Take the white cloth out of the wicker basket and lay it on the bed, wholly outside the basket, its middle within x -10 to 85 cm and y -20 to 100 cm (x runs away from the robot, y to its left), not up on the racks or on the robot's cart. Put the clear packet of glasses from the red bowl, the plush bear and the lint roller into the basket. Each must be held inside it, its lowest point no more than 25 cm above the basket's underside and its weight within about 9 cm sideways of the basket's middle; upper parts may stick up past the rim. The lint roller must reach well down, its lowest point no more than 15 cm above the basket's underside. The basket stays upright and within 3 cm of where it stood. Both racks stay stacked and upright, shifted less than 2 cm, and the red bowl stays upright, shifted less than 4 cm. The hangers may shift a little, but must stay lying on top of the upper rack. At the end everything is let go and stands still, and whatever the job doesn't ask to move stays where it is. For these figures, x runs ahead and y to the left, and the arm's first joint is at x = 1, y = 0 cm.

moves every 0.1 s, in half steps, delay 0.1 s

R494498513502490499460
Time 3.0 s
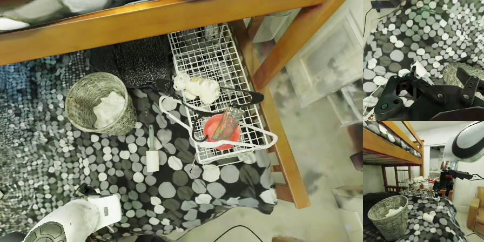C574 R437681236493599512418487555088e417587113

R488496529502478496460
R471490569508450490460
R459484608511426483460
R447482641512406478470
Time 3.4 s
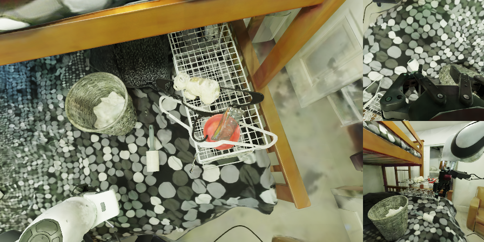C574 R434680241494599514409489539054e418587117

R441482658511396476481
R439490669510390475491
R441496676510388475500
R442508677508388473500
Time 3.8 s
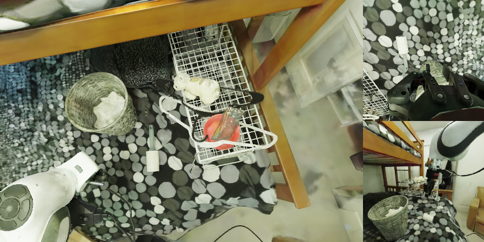C574 R425677261499598519401501487035e423587132

R443516679509388470500
R441528680508386468500
R439536679507386467500
R437546678505390468500
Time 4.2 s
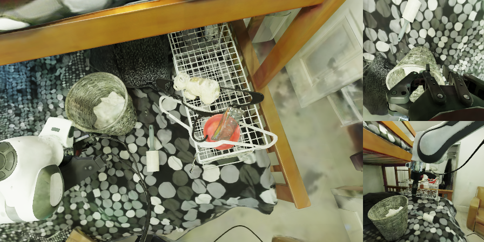C574 R416681283503597523425517436035e426591152

R439554677505392468500
R441560676504396466500
R441564673504398466500
R448558657504408469500
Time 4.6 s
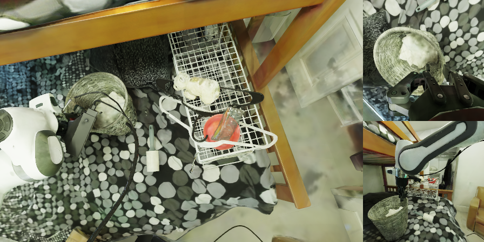C574 R407690304507596526472527408035e428601172

R452552642501420473500
R467534610501440480500
R478518584502456484500
R490502554501474490500
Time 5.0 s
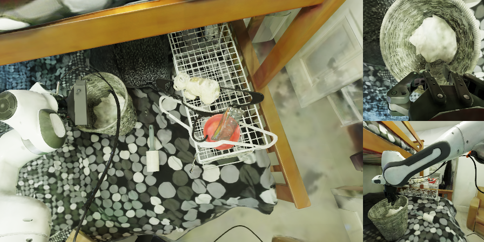C574 R401699321507595530510529405035e427613186

R496492534500486493500
R499488520499492496500
R500488514499496496500
R499490510
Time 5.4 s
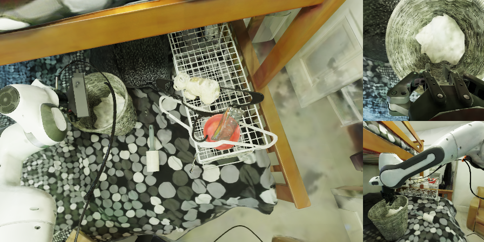C574 R401699323507595531513529405035e426617189

R499490510
R498494508
R499496506
hold
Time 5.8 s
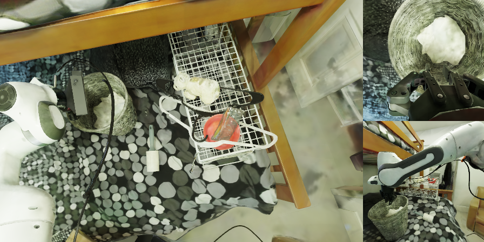C574 R400697324508595530515529405035e426618190

hold
hold
hold
hold
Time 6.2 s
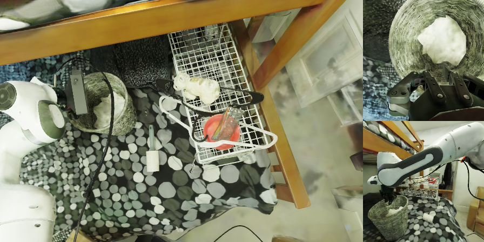C574 R401698325509595530515529405035e426619191

R507516500498498497500
R514534500496496493500
R531576504489492483500
R544610509483488478500
R553632515481486474500
R553642522481486474500
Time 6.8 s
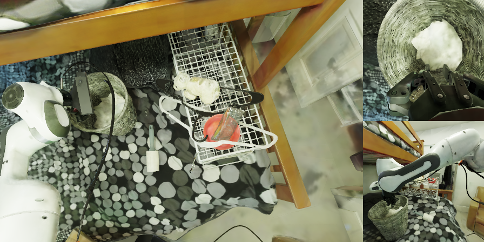C574 R406710324517596523522519404035e425625195

R547634524484490479500
R540624524486494483500
R527600523492496488500
R519578521494498492500
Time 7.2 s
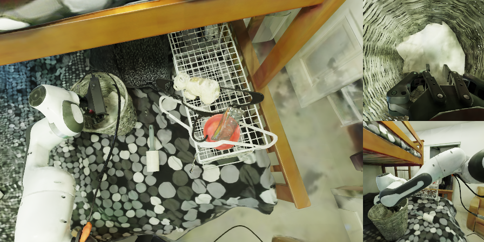C574 R413731325524596515528508404035e424637201

R510552519
R507532514
R505518511
R505516504
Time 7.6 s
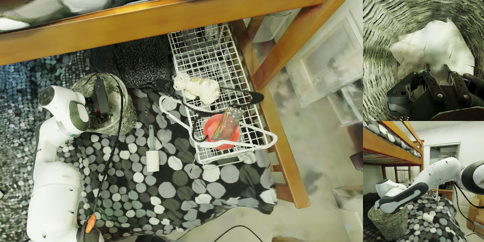C574 R413737327526596514528507404035e422644204

R505512504
R506510501
R506510501
R506510501
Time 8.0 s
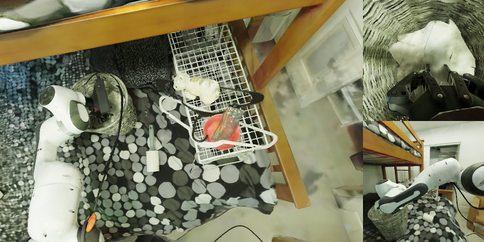C574 R413737327526595514528507404035e422645204

R506510501
R503510501
R503508501
R502508499
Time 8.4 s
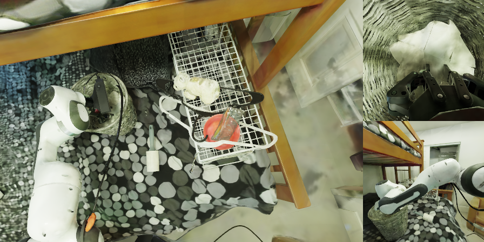C574 R414738327527595515528506404035e422646204

R500506500
R500504500
hold
R497502499501500502466
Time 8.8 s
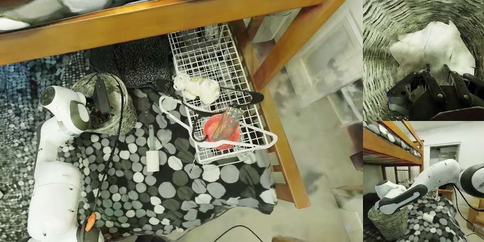C574 R414738327527595514528506404033e422646204

R497502499501500502466
R499502498501500502469
R498504497499500503478
R497502495499500503484
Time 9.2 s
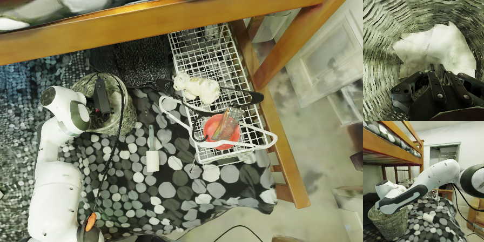C574 R414738328527595515529507404015e422646204

R497502495499500503485
R497500495499500503486
R497500495499500503486
R498500497
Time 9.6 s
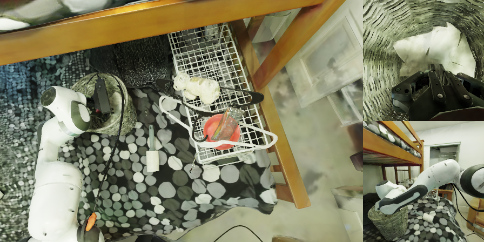C574 R414739328527595515529507404015e422646204

R498498497
R497498495
R497498495
R497498495
R497496495
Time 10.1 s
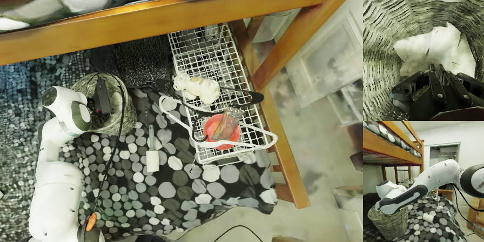C574 R414739328526595515529507404015e422646204

R498496494
R499498496
R499498496
hold
